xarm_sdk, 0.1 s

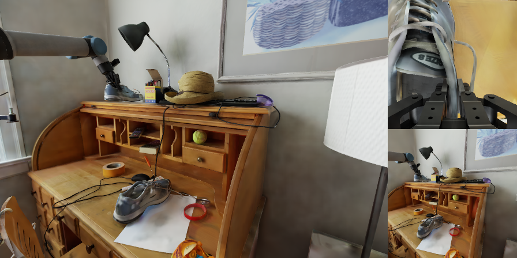R 729 172 502, 39 -26 -88, -13 -96 23, 8. Camera 124 -753 444, 83 52 -18, 53 -85 1
arm.set_servo_cartesian([729.2, 172.5, 502.3, 165.4, -23.9, -1.4])
arm.set_gripper_position(77)

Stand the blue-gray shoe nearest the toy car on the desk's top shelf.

arm.set_servo_cartesian([729.6, 172.2, 502.4, 165.3, -23.9, -1.5])
arm.set_gripper_position(31)
